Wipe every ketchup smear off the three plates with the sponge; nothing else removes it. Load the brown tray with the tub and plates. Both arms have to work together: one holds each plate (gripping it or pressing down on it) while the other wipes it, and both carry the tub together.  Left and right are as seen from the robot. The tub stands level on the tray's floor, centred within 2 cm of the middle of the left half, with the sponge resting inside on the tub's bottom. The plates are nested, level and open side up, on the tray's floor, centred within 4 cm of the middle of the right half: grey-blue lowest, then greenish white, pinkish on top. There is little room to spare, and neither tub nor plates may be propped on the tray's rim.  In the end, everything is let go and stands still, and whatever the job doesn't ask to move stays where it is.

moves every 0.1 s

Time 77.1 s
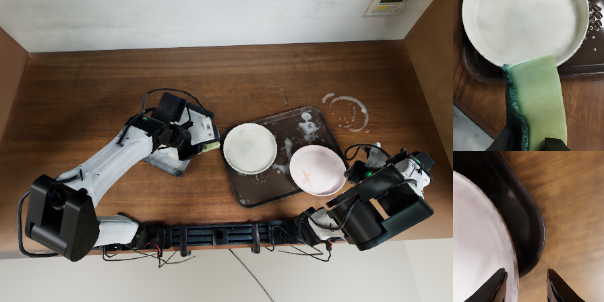C568 R601701308486594531592524469028 L486681323555582513524499403018

R488507500501498503500
R491504501501498502500
R494502501501499501471
R497501502501499501471
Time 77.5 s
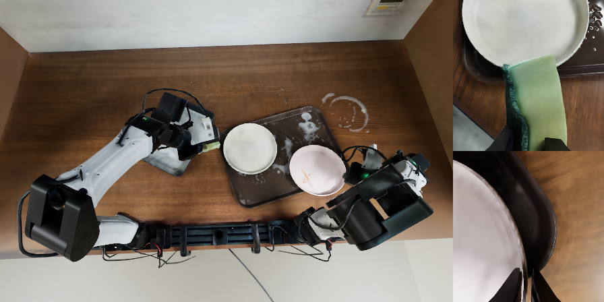C568 R599702308484593532592526470005 L486681323555582513524499403018

R498500501501499500492
hold
hold
hold
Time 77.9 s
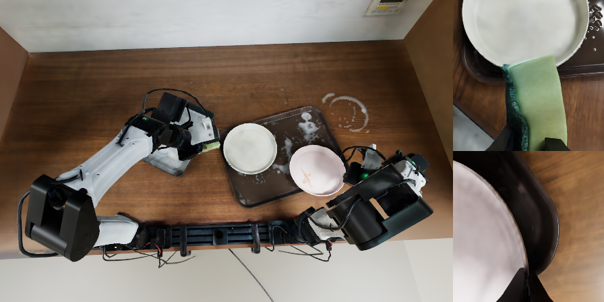C568 R599702308483593532592527471002 L486681323555582513524499403018

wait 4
R500493500
R500488500
R502474501
R505461503
R500459514504496496499
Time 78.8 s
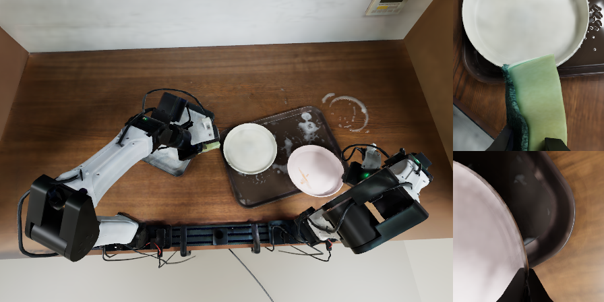C568 R596697307480593530591529471002 L486681323555582513524499403018

R490464522505492494499
R487476519504493497499
R483482519504495498499
R479485522504497499499
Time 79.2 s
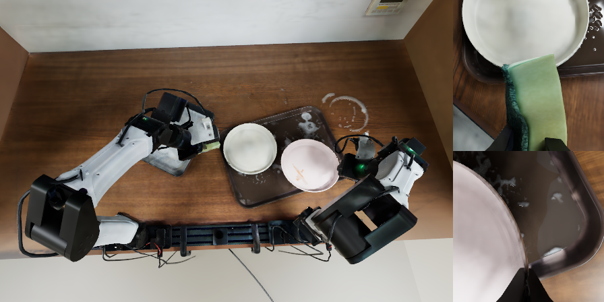C568 R589691312478593530595528483002 L486681323555582513524499403018

R471485525504496499499
R480489516
R479493515502500501499
R474496517501499501499
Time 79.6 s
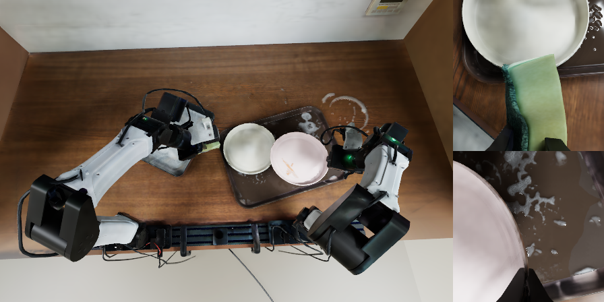C568 R579689319476592532596527492002 L486681323555582513524499403018

R466497521502497501499
R478497513
R478497512500501501499
R474498516500499501499
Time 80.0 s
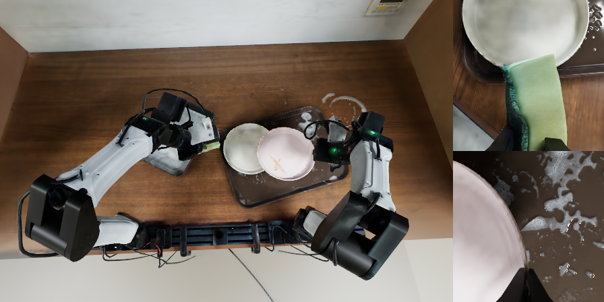C568 R569689324473591532596528500002 L486681323555582513524499403018

R468498521501497501499
R481499513
R481501513499501500499
R477503517499500500499
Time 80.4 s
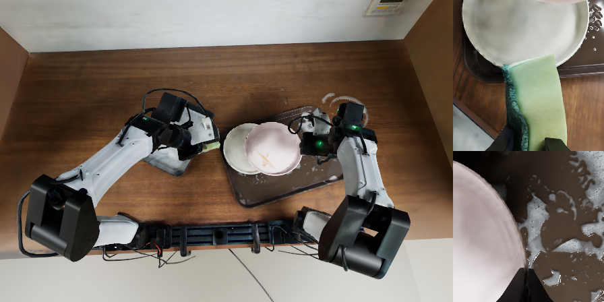C568 R559688330470590533595529508002 L486681323555582513524499403018

R470504520499497500499
R470506521499496500499
R472505522500496499499
R483501519501498499499
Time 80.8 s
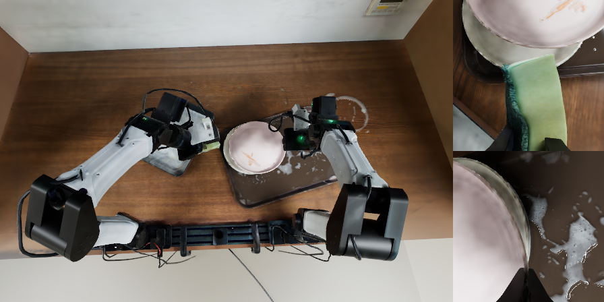C568 R546692334465589528593531518002 L486681323555582513524499403018

R489500519502498499499
R491500521504495498499
R493498519504496498499
R498501515504499498499
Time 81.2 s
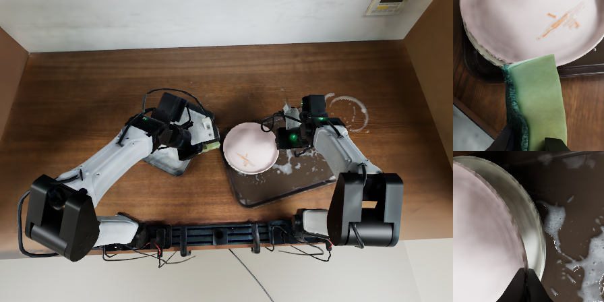C568 R542694336463589527592531523002 L486681323555582513524499403018

R502503514504500499499
R504506510
R503511504
R503511502
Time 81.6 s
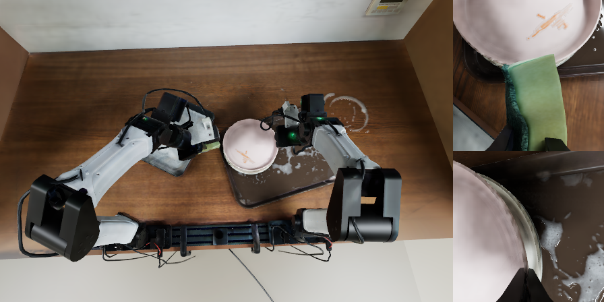C568 R542695339463588530592530525002 L486681323555582513524499403018

R503512501
R503511500
R503511501
R503511501
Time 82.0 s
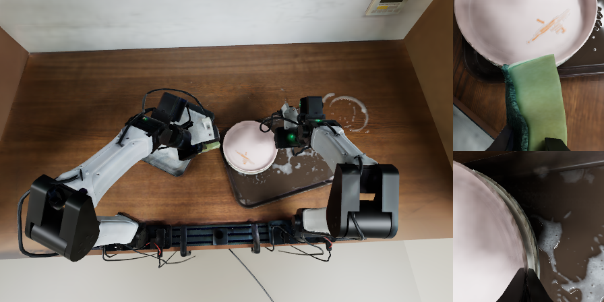C568 R542698339463588530592530525002 L486681323555582513524499403018

R503509501
R503506500
R503504501
R503503502
R504503502
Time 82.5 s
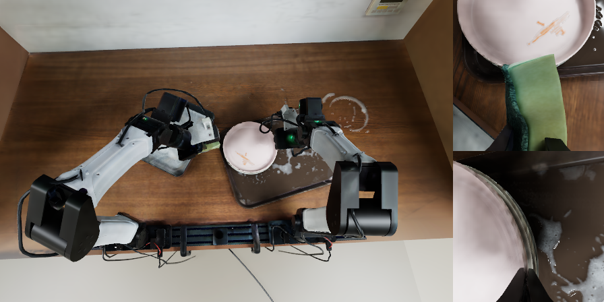C568 R542699339463588529592530525002 L486681323555582513524499403018

R503503502
R503502502
R503500502
R503500502
R502500502
R502500502
R502500501
R502499501
R502499502
R501499501
R501499501
R501499501
R501499501
R501499501
L513501502500497499500
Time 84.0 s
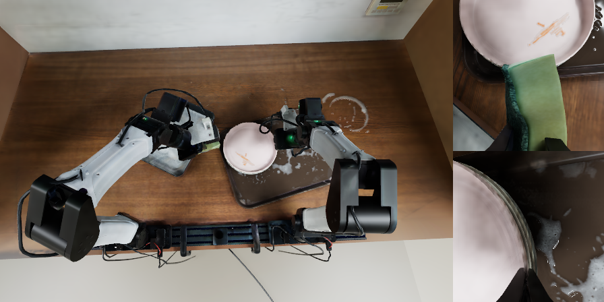C568 R542700338463589529592530525002 L486680324556582514524500403018

L526503504500495499500
L536507504499493500500
L538513504496491501500
L537513508496489502500
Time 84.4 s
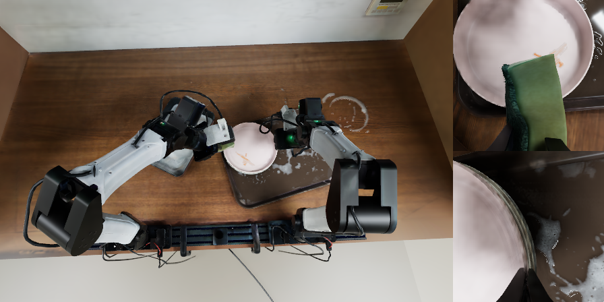C568 R542700338464589529592530525002 L498683324558580515526500403018

L523507509498490502500
L526504513500490501500
L533502517502491500500
L541506516501491500500
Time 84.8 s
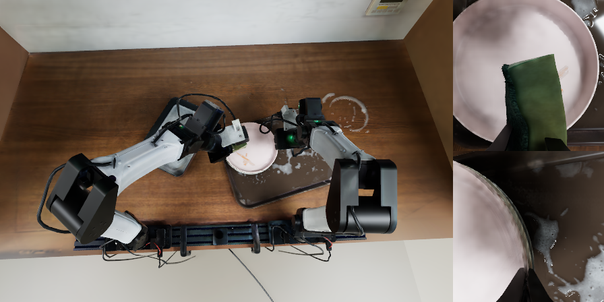C568 R543700339465589529593529524002 L508686325557581517531498405018

L527505513501492500500
L526508514501491500500
L530511516502490500500
L533515514502491500500
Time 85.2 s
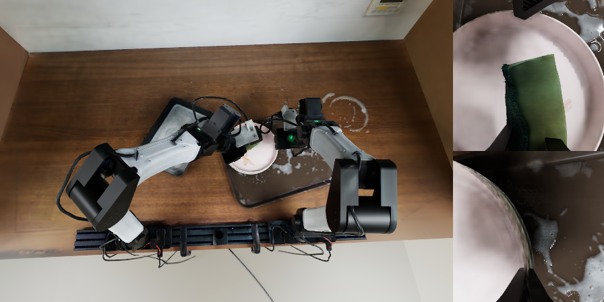C568 R543700339465589529593529524002 L518690327557580520536498407018

L525519512501492501500
L518520512501494501500
L511519512502495500500
L507518510502496501500
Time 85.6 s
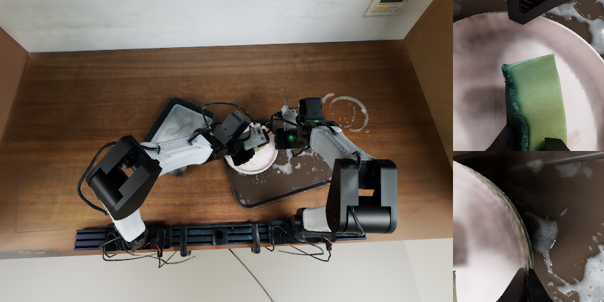C568 R543700339465589529593529524002 L523697329556579522539498408018

L503513507502497501500
L500514504500497502500
L492511512500498503500
L484511520500498503500
